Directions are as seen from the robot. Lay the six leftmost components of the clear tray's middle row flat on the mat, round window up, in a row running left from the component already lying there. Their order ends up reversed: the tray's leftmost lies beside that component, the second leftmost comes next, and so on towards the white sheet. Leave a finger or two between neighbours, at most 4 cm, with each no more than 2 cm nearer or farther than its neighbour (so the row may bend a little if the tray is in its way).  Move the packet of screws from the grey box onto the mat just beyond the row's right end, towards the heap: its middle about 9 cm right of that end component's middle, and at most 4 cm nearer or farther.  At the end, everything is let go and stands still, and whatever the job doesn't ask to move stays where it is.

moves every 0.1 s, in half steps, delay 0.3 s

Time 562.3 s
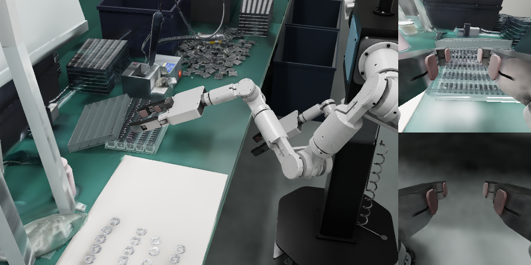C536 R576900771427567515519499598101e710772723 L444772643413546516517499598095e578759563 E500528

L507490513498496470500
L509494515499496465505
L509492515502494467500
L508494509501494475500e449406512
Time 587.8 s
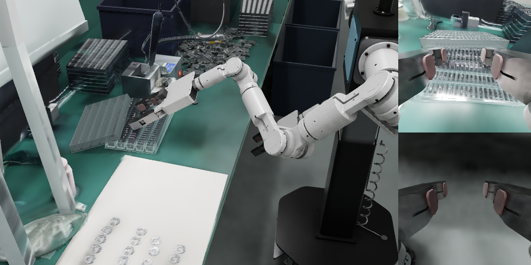C536 R576900771427567515519499598101e710772723 L441773651418556513513495599101e566745569 E500528

hold
hold
hold
L498502498
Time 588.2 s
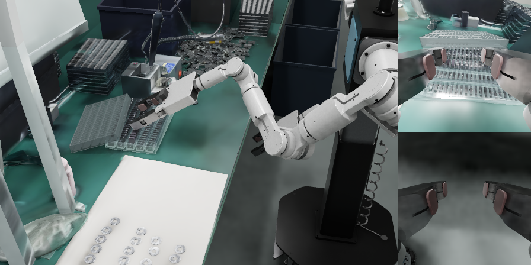C536 R576900771427567515519499598101e710772723 L441773651418556513513496599101e566745569 E500528

L496504499
L498504498
L498504498
L500504500
L500504500
L500506500
L500504500
L500504500
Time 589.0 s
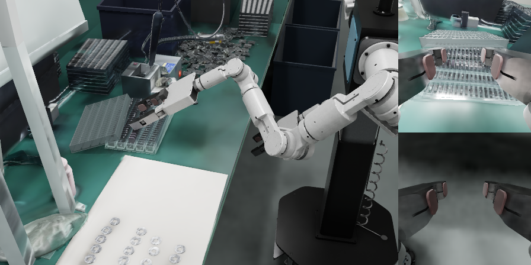C536 R576900771427567515519499598101e710772723 L441774651418556514513496599101e566745569 E500528

L500504500
L500506500
hold
L500502500
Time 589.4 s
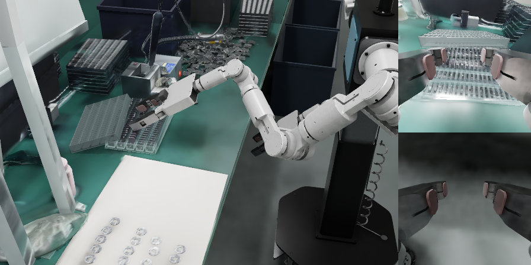C536 R576900771427567515519499598101e710772723 L441775651418556514514496599101e566746568 E500528

L500504500
hold
hold
hold
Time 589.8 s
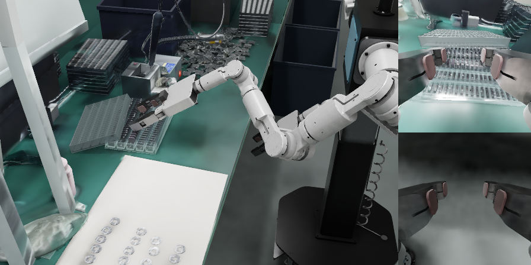C536 R576900771427567515519499598101e710772723 L441775651418555513513496599101e566746568 E500528

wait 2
L498502502
L498502502
L498502500
L498502500
L496500501
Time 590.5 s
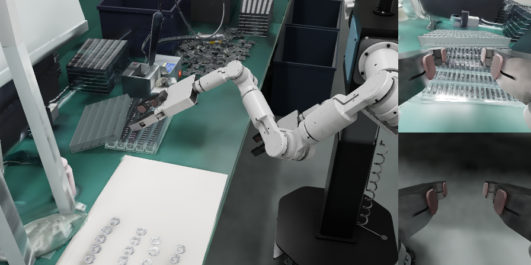C536 R576900771427567515519499598101e710772723 L440775651418555514514496599101e566746568 E500528

hold
L498502500
L496502501
hold
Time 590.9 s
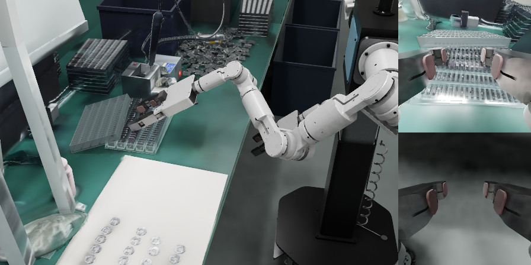C536 R576900771427567515519499598101e710772723 L440775651418555514514496599101e566746568 E500528

L498502502
L496502503
hold
hold
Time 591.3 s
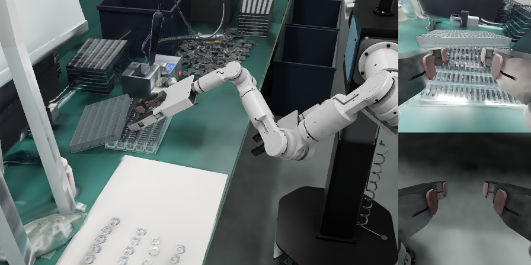C536 R576900771427567515519499598101e710772723 L439776651418555514514497599101e566746568 E500528

L502500500
L506498499
L504498499
hold
L498502500
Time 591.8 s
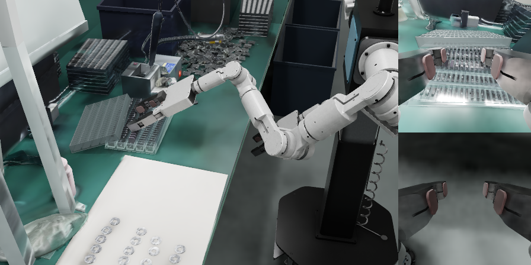C536 R576900771427567515519499598101e710772723 L439776651418555513514496599101e566746569 E500528

L496502501
hold
hold
L502498502
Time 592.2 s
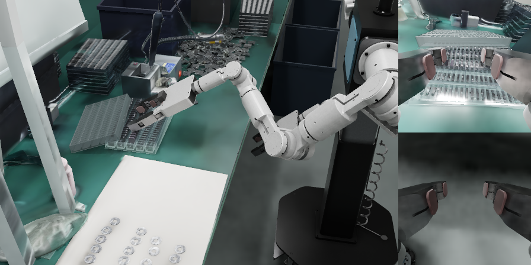C536 R576900771427567515519499598101e710772723 L439776651418555514514497599101e566746569 E500528

L504498501
hold
hold
L498500500
L496502501
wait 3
L502498500
L504496499
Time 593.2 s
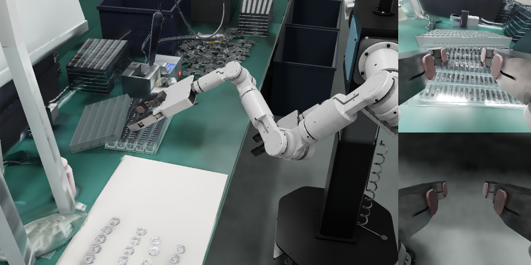C536 R576900771427567515519499598101e710772723 L439776651418555513514497599101e566746569 E500528

hold
hold
L498502498
L496504499
hold
hold
hold
L502498500
L504496499
L504498499
L502500502
L498502500
hold
L498500500
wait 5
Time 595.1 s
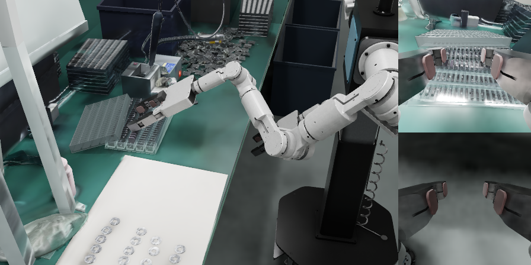C536 R576900771427567515519499598101e710772723 L439776652418555514514496599102e566745569 E500528

hold
L502498500
L504498501
L500494502
L496488503
L494486501
L492486502
L494484501
L496482501
L500488500
L504492499
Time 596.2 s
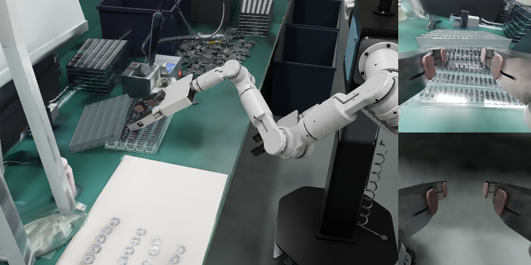C536 R576900771427567515519499598101e710772723 L438774652418556513513496599102e565744569 E500528

L506496499
L506498499
L506498499
L506498499
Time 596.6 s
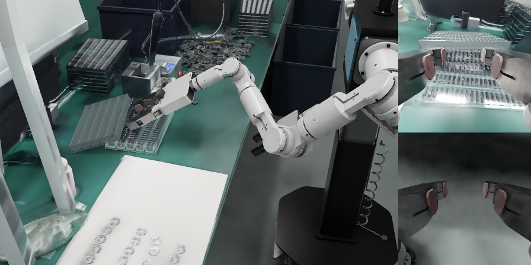C536 R576900771427567515519499598101e710772723 L438773651418556513513496599102e565744570 E500528

L504496499
L504498499
L506498499
L506500499
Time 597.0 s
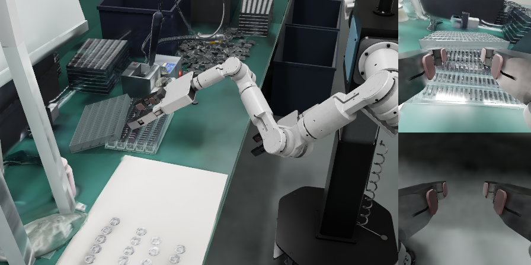C536 R576900771427567515519499598101e710772723 L440773651418556513513495599102e565744569 E500528

L504500499
L506500499
L504500499
hold
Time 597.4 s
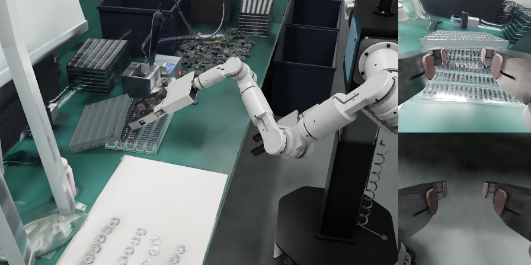C536 R576900771427567515519499598101e710772723 L441773651418556513513495599102e565744569 E500528

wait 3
L500502500
L500504498
L500506498
L500506500
L500506500
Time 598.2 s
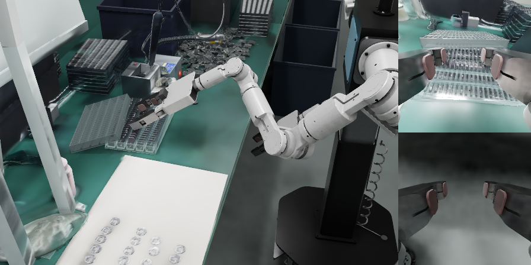C536 R576900771427567515519499598101e710772723 L441774651418556513513496599102e566745569 E500528

L500504500
L500504500
L500504500
L500504500
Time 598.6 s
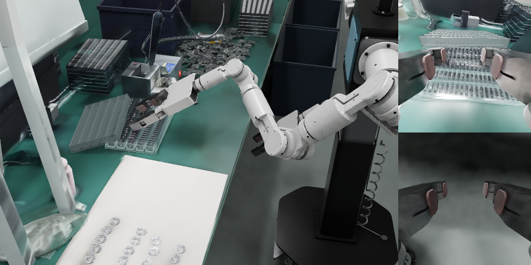C536 R576900771427567515519499598101e710772723 L441774651418556513513496599102e566745569 E500528

L500504498
hold
L500504500
L500504500
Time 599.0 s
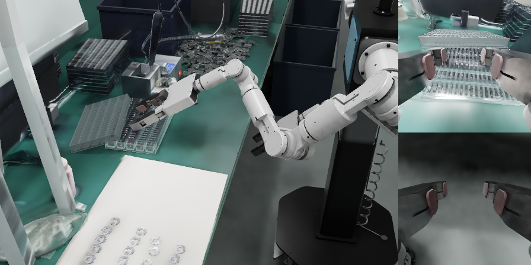C536 R576900771427567515519499598101e710772723 L441775651418556513513496599102e566746568 E500528

hold
hold
hold
hold
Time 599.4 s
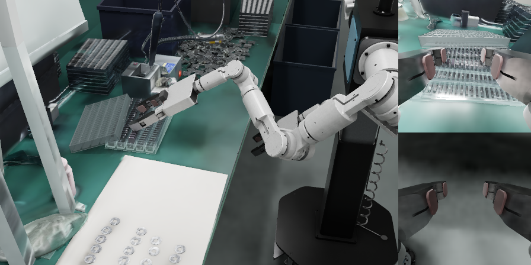C536 R576900771427567515519499598101e710772723 L441775651418555513513496599101e566745569 E500528

L498504502500498498500
L497506505499498494500
L494502503500500492500
L494500501501500494500
L496500501499500494500
L496500501498500492500
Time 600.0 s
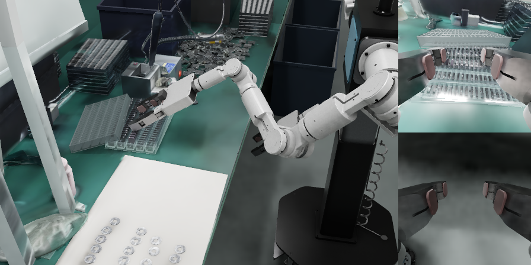C536 R576900771427567515519499598101e710772723 L440775651420558513513497599101e565743571 E500528

L494498501501498494500e480470500
L494498501501498494500e479470498
L496500499
L496502501
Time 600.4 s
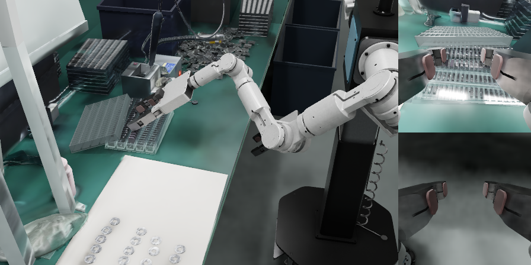C536 R576900771427567515519499598101e710772723 L439775652422562513513496599102e563740572 E500528

L496504501
hold
hold
Le495494493
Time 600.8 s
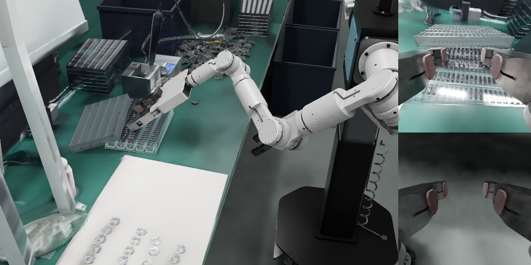C536 R576900771427567515519499598101e710772723 L438776652423563512513497599102e561737572 E500528

L502500500e494494491
L502498498
hold
hold
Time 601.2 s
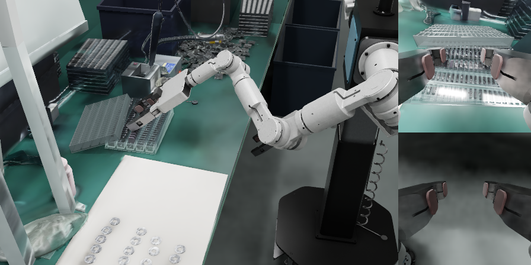C536 R576900771427567515519499598101e710772723 L438776652424563512512496599101e561736572 E500528

L500502500
L498502500
hold
hold
L502500500
L504498499
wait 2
L498502500
L496504501
hold
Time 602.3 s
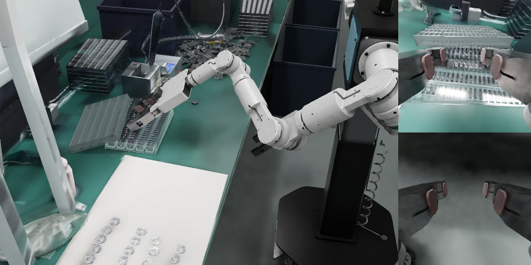C536 R576900771427567515519499598101e710772723 L439776652424563512512496599101e560736571 E500528

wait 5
L500500498499500494500
L502498498498500488500
L500496500498500492500
L496496499
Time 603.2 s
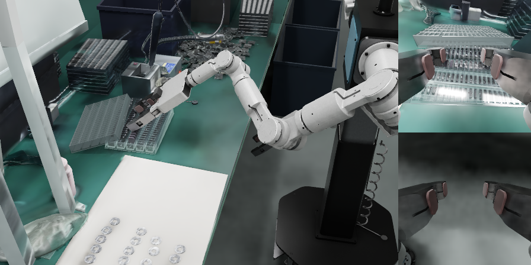C536 R576900771427567515519499598101e710772723 L438776652425565512513496599102e560735572 E500528

L496500499
L496502501
hold
Le494498491
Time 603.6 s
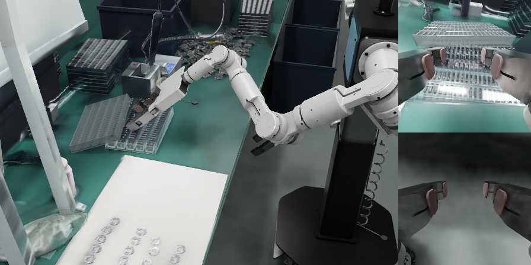C536 R576900771427567515519499598101e710772723 L438776652427568511512497599101e558731573 E500528

L502500498499500496500e489482496
L502498498498500492500
L498496500
hold
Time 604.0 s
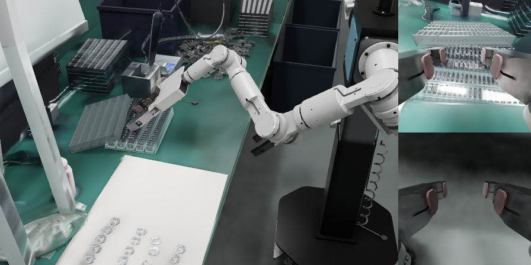C536 R576900771427567515519499598101e710772723 L438776652428568512513497599102e558730573 E500528

L498502500
L496502501
hold
Le495492495
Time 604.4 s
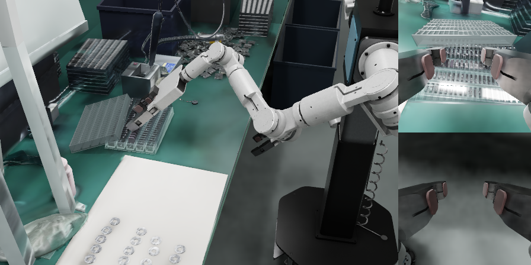C536 R576900771427567515519499598101e710772723 L438776652430570511512497599101e557727574 E500528

L502500498500500498500e493488495
L502498498
hold
hold
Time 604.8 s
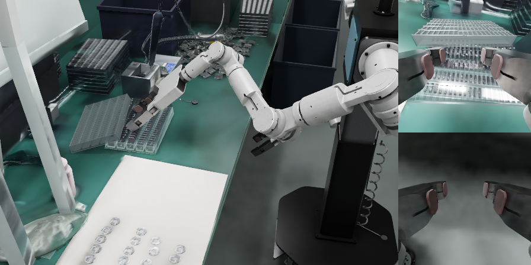C536 R576900771427567515519499598101e710772723 L438776652430571511512496599102e556726573 E500528

L498500500
L496502501
hold
hold
hold
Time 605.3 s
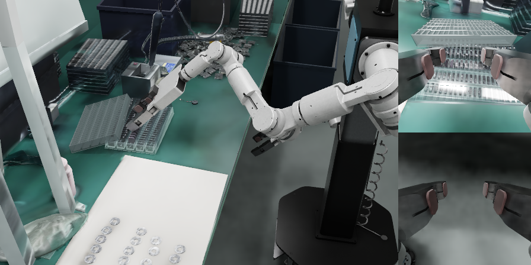C536 R576900771427567515519499598101e710772723 L438776652430571511512497599102e556726573 E500528

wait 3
L502500500
L504498499
L498494500
L492492502
L490488502
L490488502
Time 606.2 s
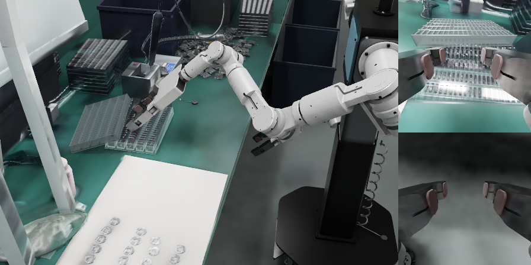C536 R576900771427567515519499598101e710772723 L438776652431571511512497599101e556725574 E500528

L490486502
L492484502e492478500
L500484492500502512491e500524469
L507482482503502524492
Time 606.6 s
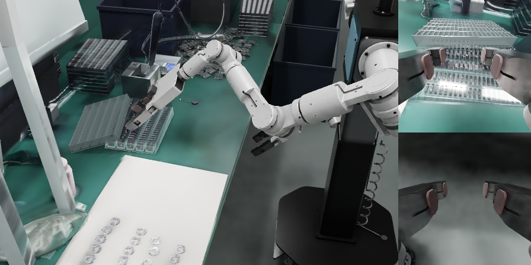C536 R576900771427567515519499598101e710772723 L436775651431572510511496599101e555725573 E500528

L511500484502502518500
L513504481502502518492
L509496476503500524493e542584463
L509498484502502518500e544572483
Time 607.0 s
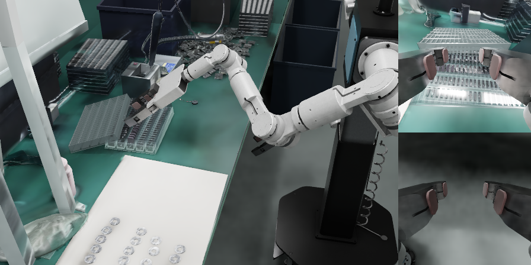C536 R577900771427567516520499598101e710772723 L437773650424563512513497599091e557733567 E500528

L513510485501502516488
L508502480500500522487
L509506482500502518500e549562478
L507508484499502516485e556562487
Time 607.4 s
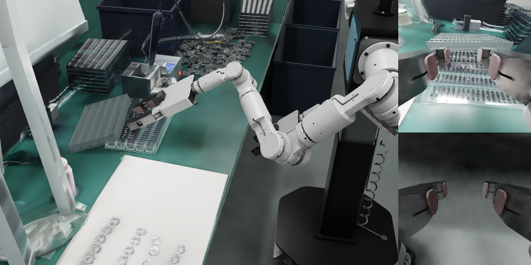C536 R577900771427567515520499598101e710772723 L438769646413547514514497599069e565748560 E500528

L509514482499500516487
L507510482499500515500
L505510485498502513500e544538487
L502504491500502508500e543534502
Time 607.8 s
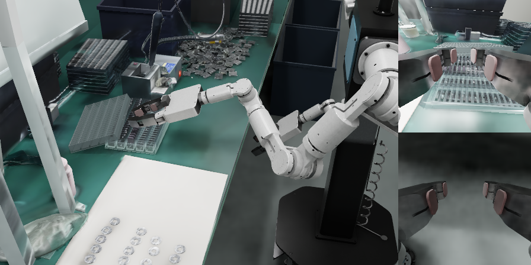C536 R577900771427567515520499598101e710772723 L439770643408536514515499599052e573757556 E500528

L504510491499500506484
L504506491498500511485
L504506489500500512500
L502508489500500510505e536524495
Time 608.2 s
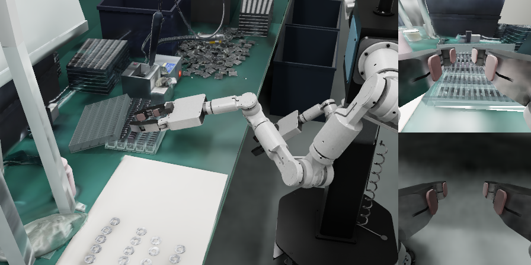C536 R577900771427567515520499598101e710772723 L440771640406529515516501599036e580764552 E500528

L502508491498500509500e537524501
L503508493499500506500
L501504494499500506500
L501504496498500502495
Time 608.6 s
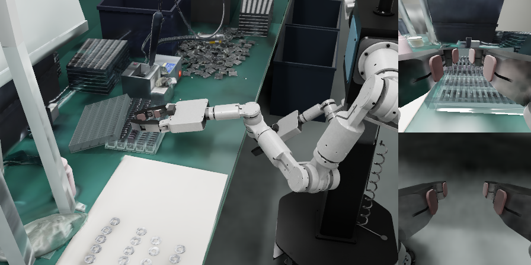C536 R577900771427567515520499598101e710772723 L441771639403520516516502599038e585767550 E500528

L500506498
L500504498e518510507
L500506498500500502505e522512506
L500508498
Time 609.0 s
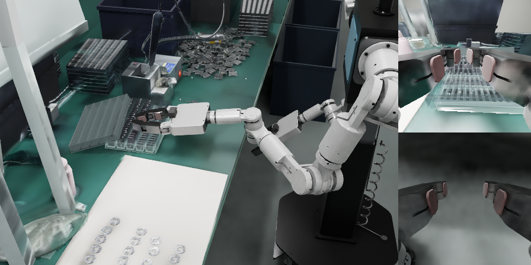C536 R577900771427567515520499598101e710772723 L441772638403518516516502599025e587769550 E500528

L500506498
L500504498
L500506500
L500504500498500500505
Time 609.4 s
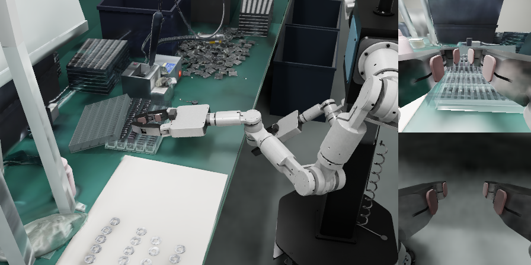C536 R577900771427567515520499598101e710772723 L441773638403517516516502599028e589770550 E500528

L500504498498502502505
L500504498
L502504498e511504506
Le510504510
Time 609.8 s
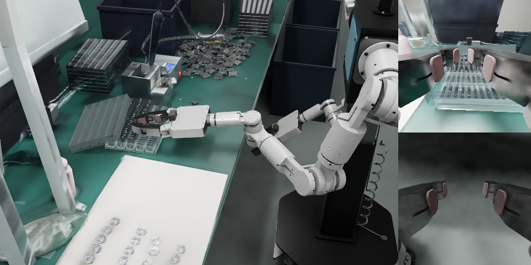C536 R577900771427567515520499598101e710772723 L441774638403517516517502599032e590770550 E500528

L500500500500498500505
L500500500500500500505
hold
hold
